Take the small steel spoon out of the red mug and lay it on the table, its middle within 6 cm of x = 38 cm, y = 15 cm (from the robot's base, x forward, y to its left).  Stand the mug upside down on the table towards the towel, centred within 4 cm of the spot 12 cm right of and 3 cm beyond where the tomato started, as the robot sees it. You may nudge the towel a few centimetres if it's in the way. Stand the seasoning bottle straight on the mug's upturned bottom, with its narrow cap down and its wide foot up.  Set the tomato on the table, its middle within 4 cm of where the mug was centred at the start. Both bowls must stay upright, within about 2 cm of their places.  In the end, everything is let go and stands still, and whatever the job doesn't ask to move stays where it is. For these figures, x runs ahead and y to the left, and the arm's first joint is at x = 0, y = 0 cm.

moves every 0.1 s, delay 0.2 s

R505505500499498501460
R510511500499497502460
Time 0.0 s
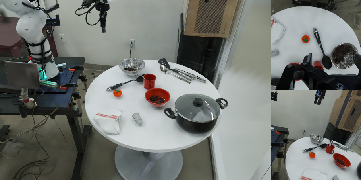C539 R458627546496600507493493600081e344532537

R525527500497492505461
R540540499495488507470
R554552499493484510478
R564560500492482512487
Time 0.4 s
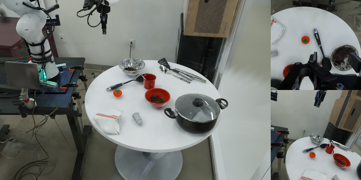C539 R460632546493600505488494599054e352531538

R571565500492480513495
R575568500492480514500
R576568500492480513500
R575567500492480513500
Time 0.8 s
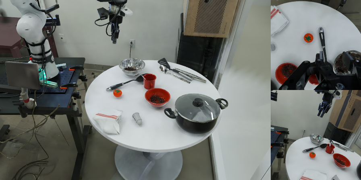C539 R475649545481598494471500596040e379533540

R574566500492480514500
R573565499492480514500
R572563499492480515500
R571562498492481515500
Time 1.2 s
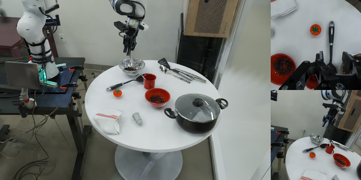C539 R494670545472595482452502588040e408547543

R569560498492482514500
R567558498492483513500
R555545498493486510500
R545533498494490507500
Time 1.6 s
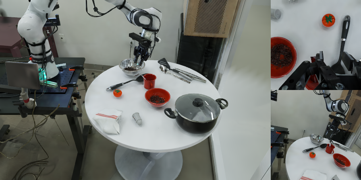C539 R510688545465589470436500577040e429568548

R531516498496494504500
R521503497497496503500
R514495497498498502500
R510493496
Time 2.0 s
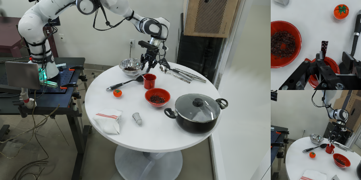C539 R519698546462586465430499572040e438587550

R507493496
R505495497
R503498497
R502500499
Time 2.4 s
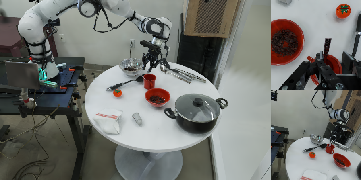C539 R521696545462585464430499571040e438589551

hold
hold
hold
hold
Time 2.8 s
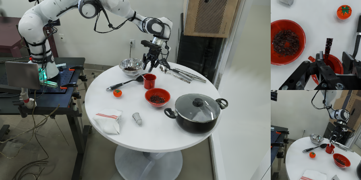C539 R521697545462585463429499571040e439591551

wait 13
R497502498
R495505495
R490514490
R486522485
R486526482
R486528482
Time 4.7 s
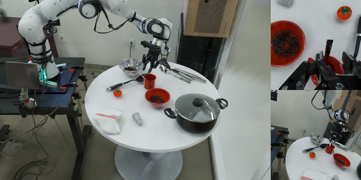C539 R519700542460584462430499571040e439591551

R490521487
R493514492
R497506497501500497500
R500502500501500497500
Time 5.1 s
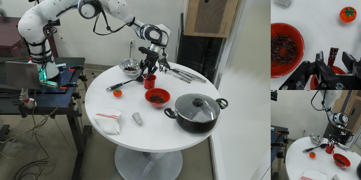C539 R516706538460583462430498571040e439591549

R501501500500501497500
R501502500500501497500
R501503500500501497500
R500503500
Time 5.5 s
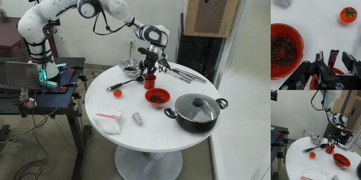C539 R516706538460584463429498571040e439590549

R500502499500501498460
R500500499500500499460
R500500499500500499461
R500499500500500500470
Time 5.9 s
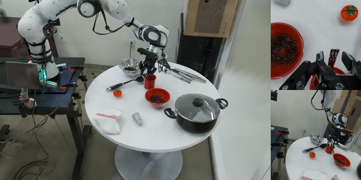C539 R516707538462585463430500571030e438589549

R500500501500500500478
R501500501500500500484
R501500501500500500484
R501500501500500500484
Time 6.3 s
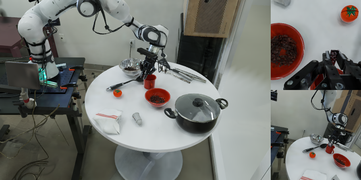C539 R516706538462585463430500571015e438587549

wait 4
R499493499
R497485497
R492463492
R486442488
R476431489500504500490
R466427493500507500490
R452443508500517497490
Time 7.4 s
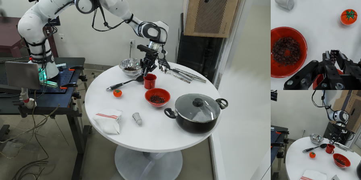C539 R515693536464586463431502572015e434577548

R441462524500525494490
R432482538500533491490
R430496547500536488490
R430509551499539486490
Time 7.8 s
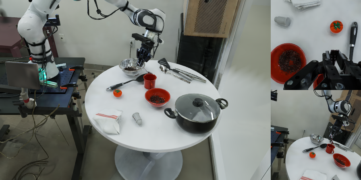C539 R503681542463588471451508587015e425562547

R430516551499541485490
R432522549499542484490
R434524546499542484490
R436525545499542484490
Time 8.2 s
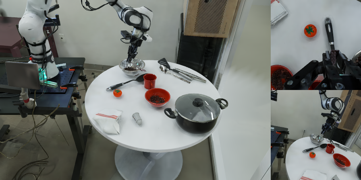C539 R485687558468593483491514599015e415552549

R437524544499542484490
R440526544499543484490
R441527543499544484490
R448534538499543484490
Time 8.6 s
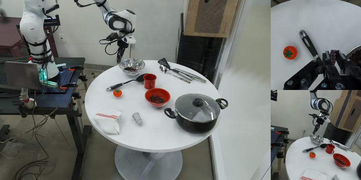C539 R468697572479598493534514593015e407546553

R454541534499543485490
R463549527499541486490
R471557521498540486490
R482559513498532489490
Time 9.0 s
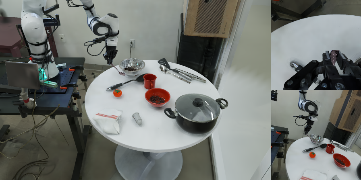C539 R453709584493600499571506570015e406548562

R490560507498524492490
R500552501498515495490
R507545497498509497490
R512532498499505499490
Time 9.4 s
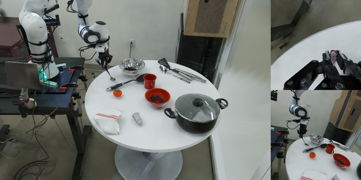C539 R446722587501600498585500553015e410555571

R513523500499503499490
R512515501
R511511501
R510509500
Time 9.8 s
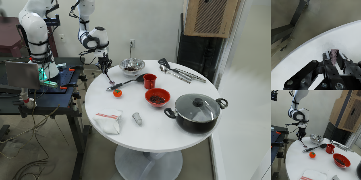C539 R446728587501600498586500551015e414561575

R509508500
R508508500499502500517
R508508499499502500517
R507507500499501500517
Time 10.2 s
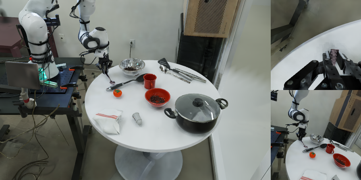C539 R447729587502600498587500550018e415563575

R505505499499500500511
R503503499
hold
hold
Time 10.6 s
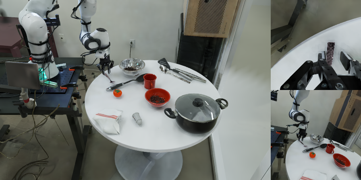C539 R449731587502600497588500548032e416564576

R499498499
R498498499
R498498499
R498498499
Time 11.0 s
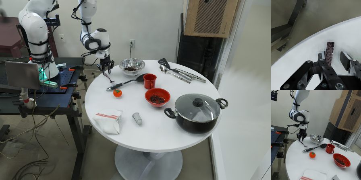C539 R449731587502600497587500549032e416565576

R498498499
R498498499
R498498499
R498498499
R498498499
R499498499
R499497500
R499497500
R499497500
R499498500
hold
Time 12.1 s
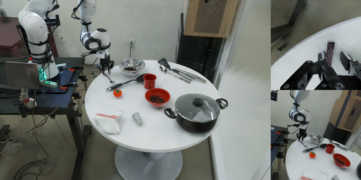C539 R449731587502600497587500549032e415564576

hold
hold
hold
R500493500500500500507
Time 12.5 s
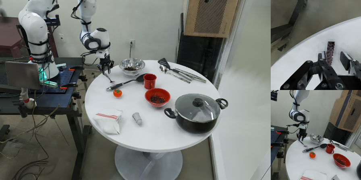C539 R449730587502600497587500549033e415563576

R500485500500500500507
R505471498501495499506
R509458495501490498500
R519456487502480497500
R526457480502471495500
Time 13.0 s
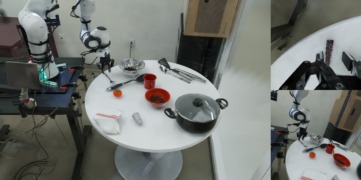C539 R450725587503600497585499552040e413559573

R533463474502464494500
R538469468502459494500
R541473467503458493500
R542475469503457493500
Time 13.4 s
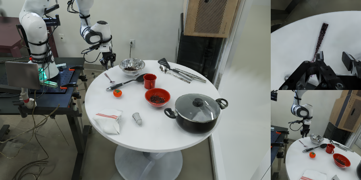C539 R459714581508600501563494577040e410552564

R543479472504457493500
R545482476504457492500
R549489477504457492500
R551494476504457492500
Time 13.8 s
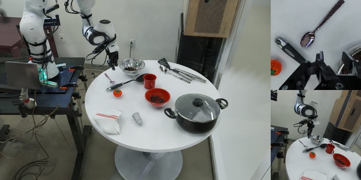C539 R472706569513599509518489598040e412549544

R553500476505457492500
R555504477505457493500
R558507479506457493500
R560508480507457492500
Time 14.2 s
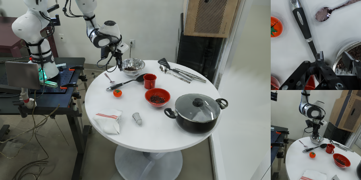C539 R483703559513598515473488596040e414552525

R562507482508458491500
R564506481509458491500
R565506481509458491500
R566505479509459490500
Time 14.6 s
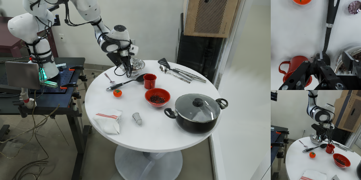C539 R496704550508597523434488574040e416561507

R568507478509459490500
R568509476509458490500
R567514475509459490500
R567518474509460490500
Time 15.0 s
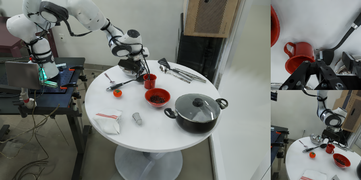C539 R507704544501596529409489541040e417573495

R563522474508463490500
R561524474507465491500
R552524479506473492500
R544522485504481494500
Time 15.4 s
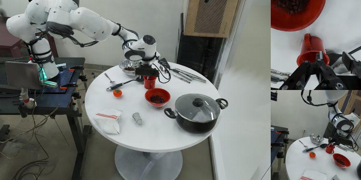C539 R522707535493594535400495494040e423589491

R533518490503490495500
R524514492502497496500
R519511493501500497500
R515509492
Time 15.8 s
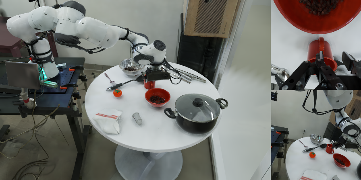C539 R528710534490593536402498480040e426597492

R514508492500502498500
R513508493500503498500
R511508494500503498500
R508506497
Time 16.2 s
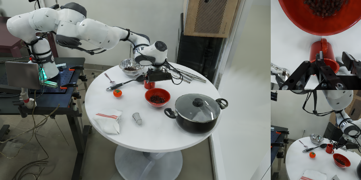C539 R529710533491593536402499479040e427599493

R505503499
R504500500
R502498501
R501498501
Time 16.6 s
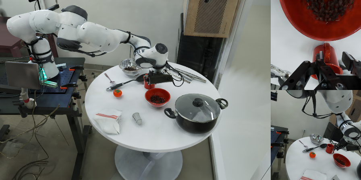C539 R531712532492593537402500481040e428602493

hold
hold
hold
hold
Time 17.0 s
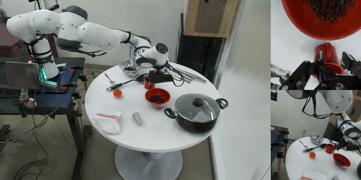C539 R531712532493593537402500481040e428602493

hold
hold
R498500499
R498500499
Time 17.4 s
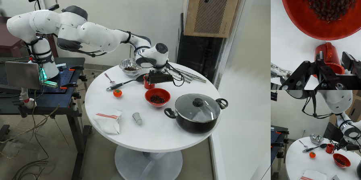C539 R532712532493593537402500482040e428602493

R497500499
R497500499
R497500499
R498499498
R498499498
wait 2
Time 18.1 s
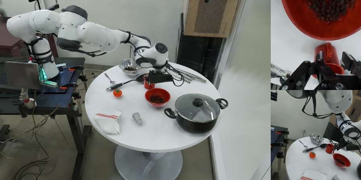C539 R531712532493593536402500482040e428602493

hold
hold
hold
R500504503
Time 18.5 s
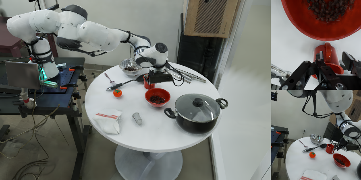C539 R531712532493593536402500481040e428601493

R500508505
R500520510501502500500
R501530515501503500500
R502535518501503500500
R503536520502503500500
R504528516
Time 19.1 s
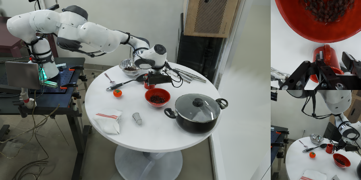C539 R530718535494593536401500484040e428603493

R506520511
R507512506
R508508504
R509506503
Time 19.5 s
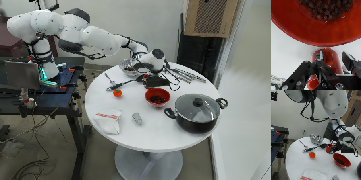C539 R529723537494593537401500485040e429606494

R509506503
R509506503
R508506503
R508506503500500500460
R506505503500500500460
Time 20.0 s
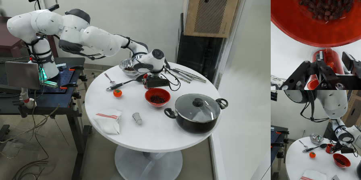C539 R530724537494593537401500485040e430607495

R503503501500500500462
R501501499500500501471
R499500498500500501479
R498498498500499501486
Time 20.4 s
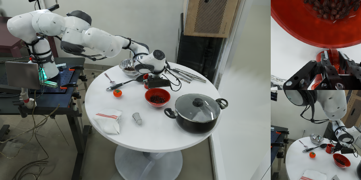C539 R532725538495593537401501486013e430609496

R497498499500499501486
R497498500500499501486
R497498500
R497498500
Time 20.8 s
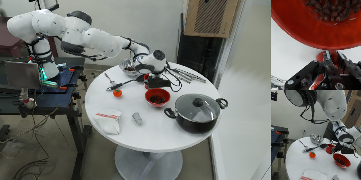C539 R532725538495593537401500486013e431609496

R497499501
R498499501
R498492500
R498486499498500500490
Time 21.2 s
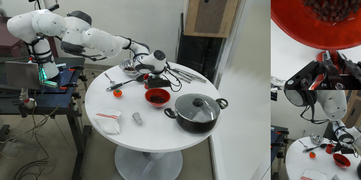C539 R531725538494593537401500486013e431609496

R495471495491500499490
R491456491484501499490
R484445487474503499490
R478440483465504498490
